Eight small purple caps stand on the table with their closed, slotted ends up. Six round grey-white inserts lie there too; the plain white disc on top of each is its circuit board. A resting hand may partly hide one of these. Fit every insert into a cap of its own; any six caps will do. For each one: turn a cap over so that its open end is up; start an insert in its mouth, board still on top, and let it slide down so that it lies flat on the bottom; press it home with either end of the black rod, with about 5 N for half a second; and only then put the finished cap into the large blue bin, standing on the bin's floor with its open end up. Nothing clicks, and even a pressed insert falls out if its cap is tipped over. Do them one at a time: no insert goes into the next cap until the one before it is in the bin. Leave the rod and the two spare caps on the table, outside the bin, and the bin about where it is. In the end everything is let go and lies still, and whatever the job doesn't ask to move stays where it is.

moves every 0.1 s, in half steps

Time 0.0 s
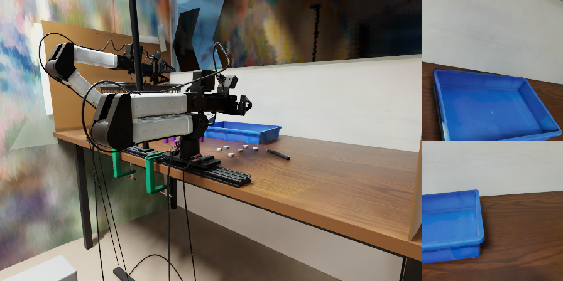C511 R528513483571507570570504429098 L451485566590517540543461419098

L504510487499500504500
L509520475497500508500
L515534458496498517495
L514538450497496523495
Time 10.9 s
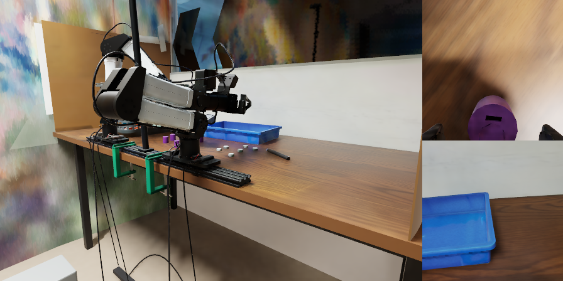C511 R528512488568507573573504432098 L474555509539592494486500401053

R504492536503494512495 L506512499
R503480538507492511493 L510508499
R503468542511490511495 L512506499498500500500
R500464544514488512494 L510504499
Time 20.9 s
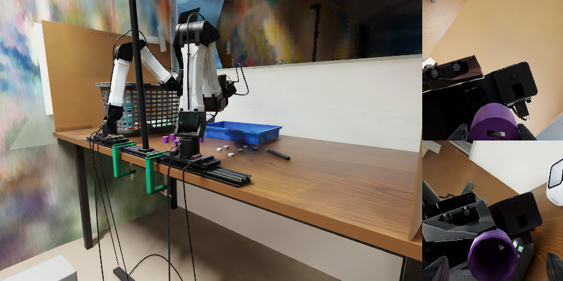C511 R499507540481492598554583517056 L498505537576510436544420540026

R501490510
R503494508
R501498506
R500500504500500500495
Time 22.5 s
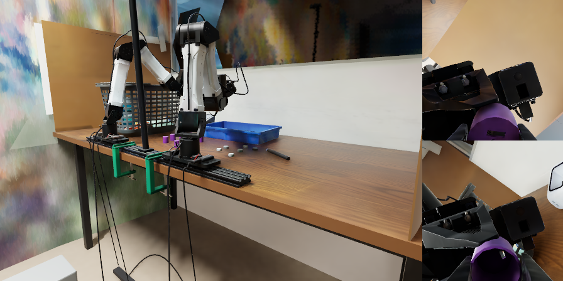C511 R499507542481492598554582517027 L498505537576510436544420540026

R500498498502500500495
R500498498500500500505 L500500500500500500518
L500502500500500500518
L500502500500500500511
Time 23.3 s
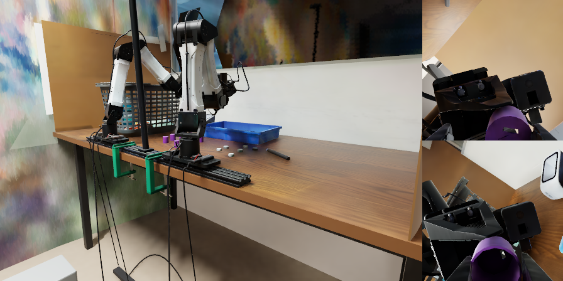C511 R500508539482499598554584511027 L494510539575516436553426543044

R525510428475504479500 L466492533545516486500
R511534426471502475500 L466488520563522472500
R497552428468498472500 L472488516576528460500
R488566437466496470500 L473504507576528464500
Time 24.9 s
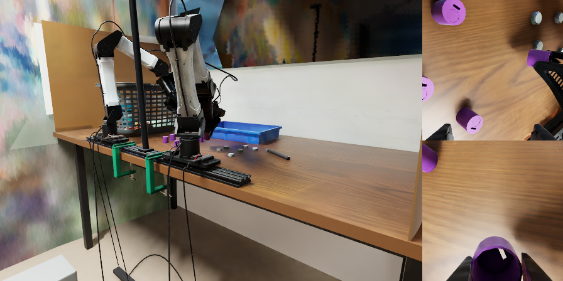C511 R496550508507582556582527450027 L465528536552576461546437438044

R520528498462510472500 L471530494555518507500
R518524498463510474500 L476526499555518507500
R516522498465512476500 L478522501556516509500
R516518500473512481500 L482518504556516509500
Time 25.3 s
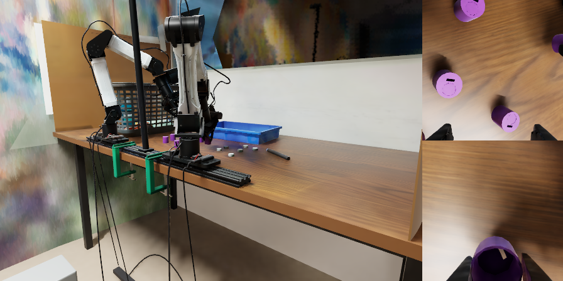C511 R497554507518591538584506446027 L461531535547586478540457419044

R514516500482510484500 L483516506555516507500
R512514499491508491500 L483516508555514507500
R508516497493508495500 L483516508555514507500
R506516497496506499500 L485514510554512509500
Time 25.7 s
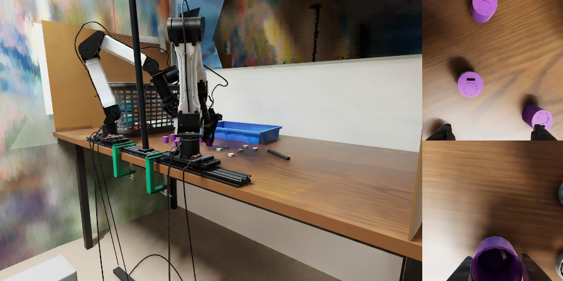C511 R499556507524592533583499444027 L459533534544590496532480407044

R504520500 L485512512554512509500
R502516498 L490508513539508505500
R501514492 L492504515527502503500
R503512490 L497500510514500502500
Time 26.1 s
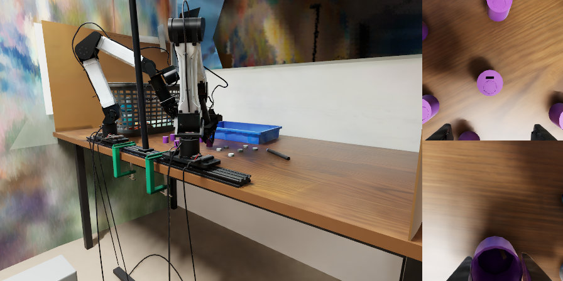C511 R499557508524591533583499444027 L457534536542590509528497404044

R503512490 L499500504508500503500
R501512490 L500500502506500501500
R501512490
R501512492
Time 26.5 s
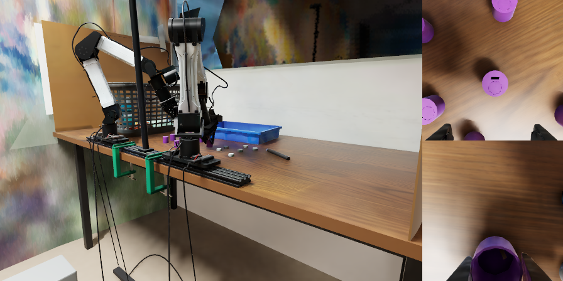C511 R499557507524591533582499443027 L457534536541590512528500404044

R501508492
R501506494
R501504494
R499504494
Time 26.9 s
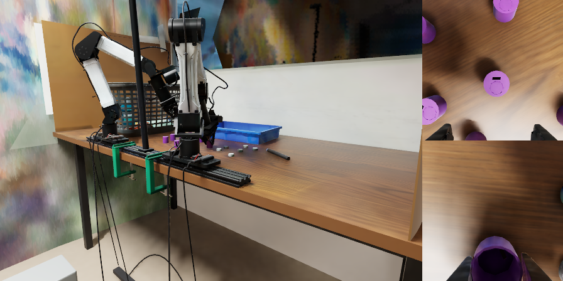C511 R499558507524592532582498442027 L457534536541590513528500404044

R500504496
hold
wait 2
R500506500
R500510500
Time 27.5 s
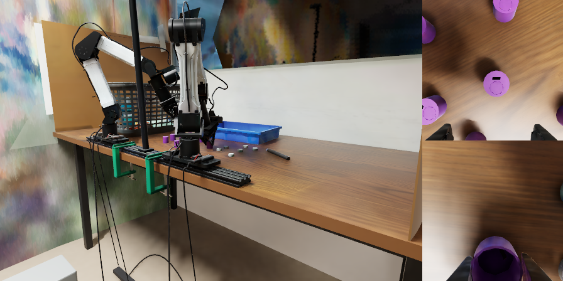C511 R499559507524592531582498442027 L457534536541590513528500404044

R500508500
R500508498
R500508498
R500508498
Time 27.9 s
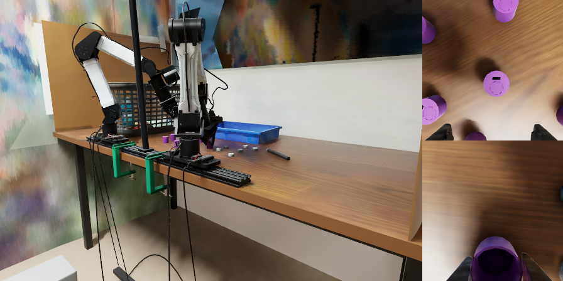C511 R499559507525592532582498442026 L457534536541590513528500404044

R500508498
R500508496
R500508496
R500508496
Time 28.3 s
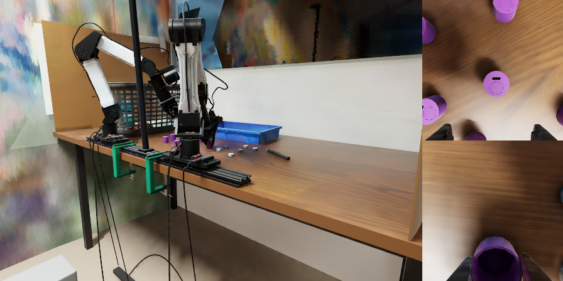C511 R499559507525591532581498442026 L457534536541590513528500404044

R500508496
R498508496
R498508496
R497508494
R497508494
R500504496498500500528
R500502498498500500528
R500496500500500500516
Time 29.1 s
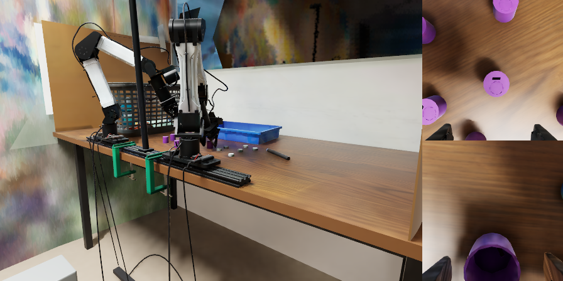C511 R499560506525592531581497442053 L457534536541590513528500404044

R499490504
R500462518506500499500 L515502494
R502436530512500499500 L529504488500502500500
R503422542518500500500 L531506490
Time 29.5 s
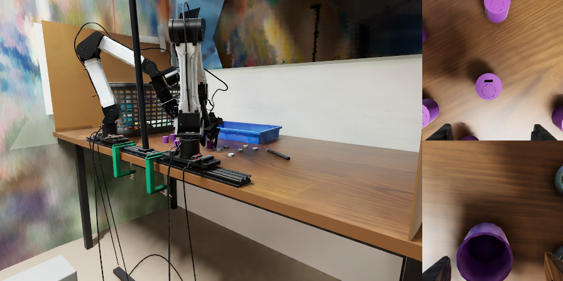C511 R499560504525593527581496442054 L458535535541590511526500404044

R510398549522500499500 L547500488500502500500
R516390534516498498500 L566492484
R516402530516498498500 L565488486501502496500
R534418518516494500500 L566490482503502496500
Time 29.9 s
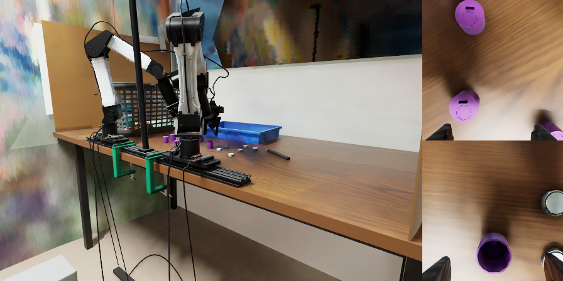C511 R501547508525591533581498442054 L466538530539592509523500403044

R552434498512492500500 L572492477503504496500
R566446484512486499500 L582494466504506498500
R566454484514478498500 L582496462502508498500
R563470474512470499500 L581496458502510498500
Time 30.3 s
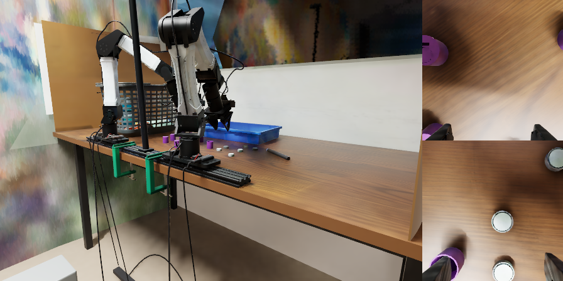C511 R514542504527590535581499441054 L477540523539592506516500401044

R561486468510464499500 L579496456502510498500
R556494467512458499505 L576496450502512498500
R555494471514454498505 L574498448502512498500
R527488487514460498500 L552494467502508498500
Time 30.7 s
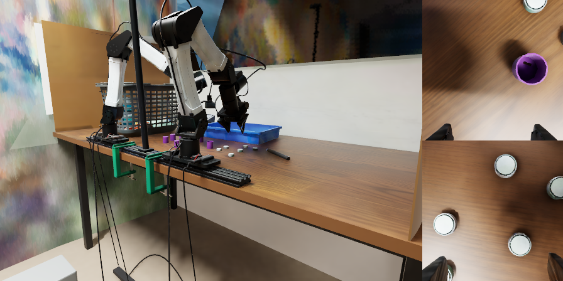C511 R526543496523589540586501449058 L487542514539592503508500400044

R527488491516456498500 L550498466502508500500
R538494483518456498500 L553498459502510500500
R556496477520454498505 L560504446502516502500
R556490481524448495505 L556510447502518502500
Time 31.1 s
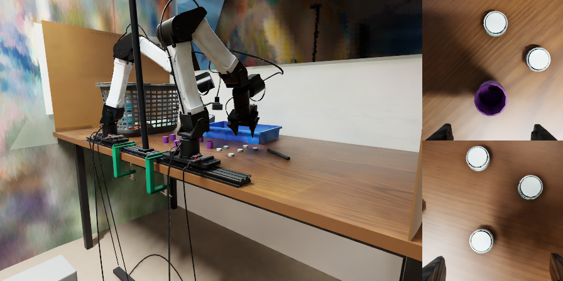C511 R534547489515588545592505460061 L495543507538592500501500400044

R563478490529446492500 L551512455500518502500
R572462497535444488500 L544512462500518502500
R574462497534444486500 L536510469500518504500
R574466495536444483500 L531512470500520504500
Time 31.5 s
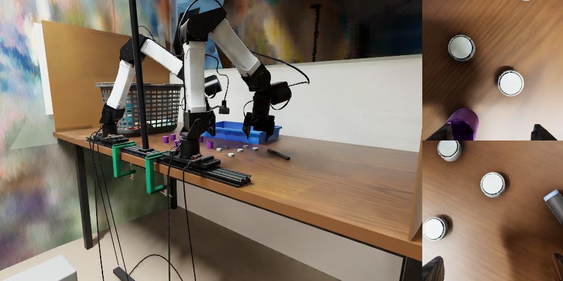C511 R545548484503584555597510479062 L501546501537593498493501400044

R572470495536446483500 L525512475500520502500
R570474495538450481500 L522512479500520502500
R564476500538452479500 L520510483498518502500
R557478501536456479500 L520508485498516500500
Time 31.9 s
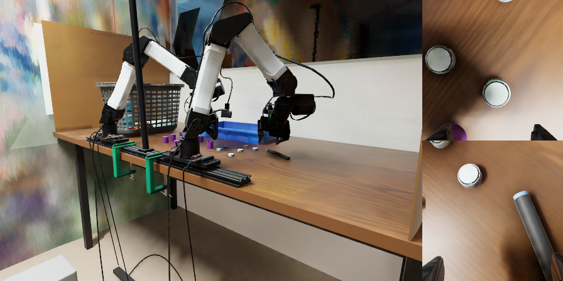C511 R554550481489577563599513501062 L502549499535594495485501401044

R549480504536460479500 L519510488498514500500
R545482502534464480500 L517510490500512500500
R539484503532468480500 L517510492500510498500
R535484506530470480500 L519510494500508498500
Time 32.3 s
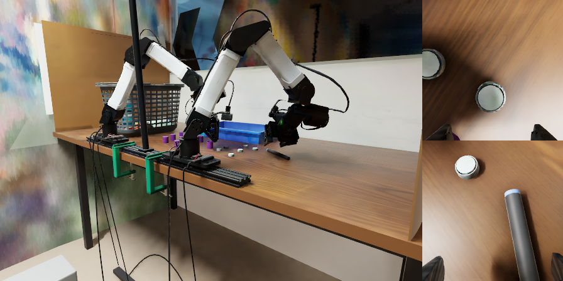C511 R558553480479570568598510520062 L503551498533594494481500402044

R529484506526476483500 L515506494498506498500
R527484507524480483500 L513506494
R525486505522486485500 L514500496
R525488505521490487500 L514500496
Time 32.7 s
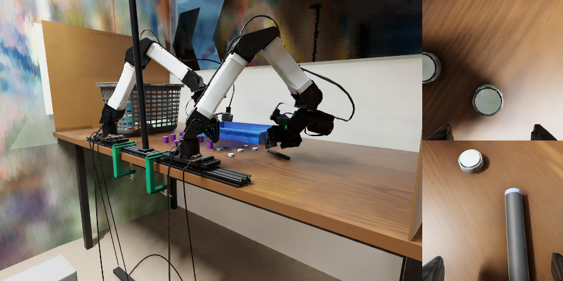C511 R559555480474567570595505531062 L503552498533594493480500402044

R521488505517494490500 L514500496
R521488505515498492500 L514500496
R521482507513500492500 L512498499
R521480507513502494500 L508496499
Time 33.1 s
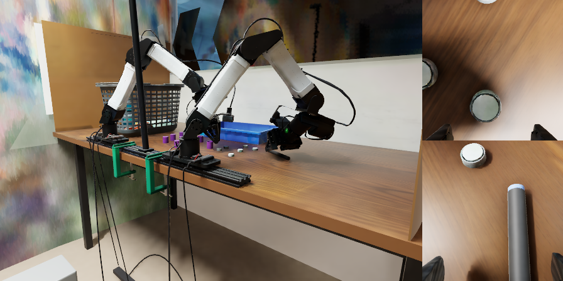C511 R559557480472566570594504534062 L504552497533594492479500402044

R521476507513502494500 L506496501
R523476507513502494500
R523476505511502495500
R521476505511502495500
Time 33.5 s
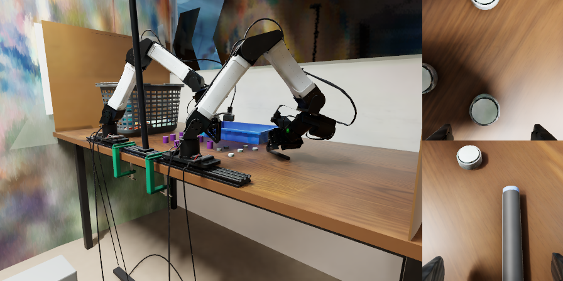C511 R560556480473565571594502534062 L505552497534594492478500402044

R515480504510502497500
R506488503506502497500
R504492501
R502496500
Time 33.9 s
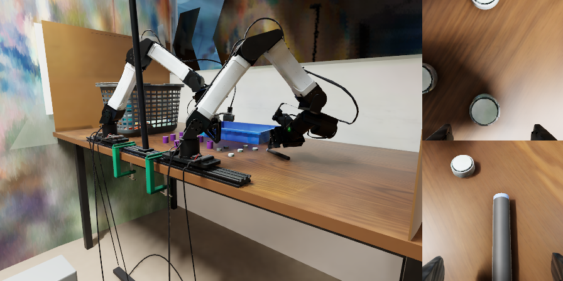C511 R561554481474563574594500533062 L505552497534594492478500402044

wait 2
L502508504
L505516507
L507520507500500502500
L505520509
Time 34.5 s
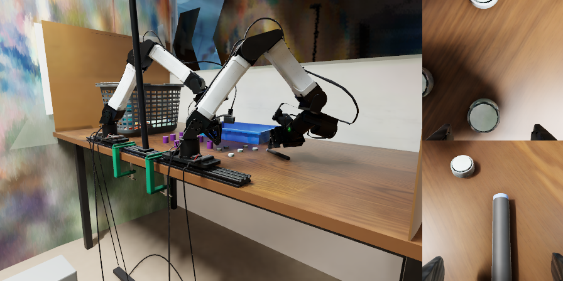C511 R561554481474562574594500533062 L505554497533594492478500403044

L505512509
L505504509
L505498507
L505498507
L503500508
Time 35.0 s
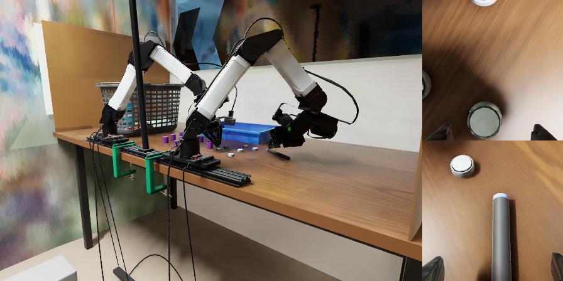C511 R561554481474562574594500533062 L506556497533594492478499403044

L503500506
L500508504502498502500
L498514502
L498518502
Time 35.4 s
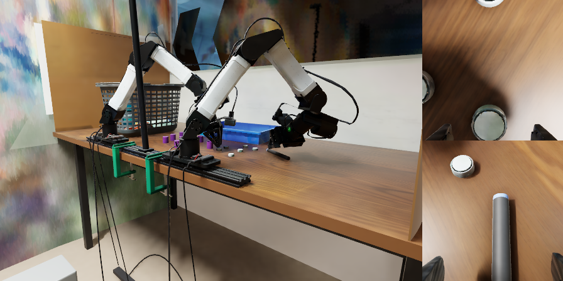C511 R561554481474562574594500533062 L506556498533594492478499402044

L498520502
L496520502502500504500
L492524503
L492520503
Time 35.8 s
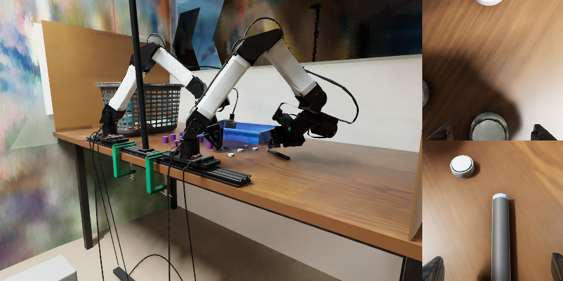C511 R561554481475563574594500533062 L506559498532594492478499402044

L494512503
L496506502
L494506503
L494506503
L494506503
L494508503500500502495
L494508501500500502495
